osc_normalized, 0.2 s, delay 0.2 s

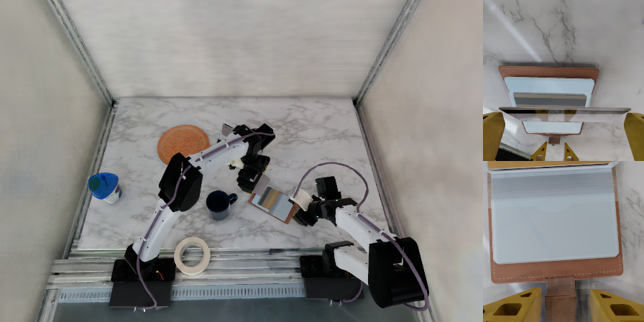R 192 -221 21, 29 37 -88, 82 -57 2, 33. L 297 -72 70, -13 -23 -97, 87 -50 0, 84. Camera -160 16 970, 51 -3 -86, -2 -100 2

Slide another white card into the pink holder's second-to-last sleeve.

[-0.006, 0.001, 0.104, 0.002, 0.015, -0.014, 0.31, 0.000, 0.000, 0.000, 0.000, 0.000, 0.000, -0.69]
